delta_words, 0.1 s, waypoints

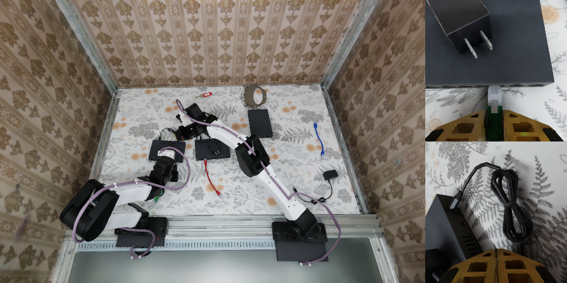R -194 954 582, -74 67 6, 58 60 55, 0. L -213 955 427, 7 72 69, 100 0 -10, 11. Camera 975, -2 86 50, 100 3 0

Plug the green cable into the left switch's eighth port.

R right 0 cw 1 L right 1 up 1 away 3 tipaway 0 close 11
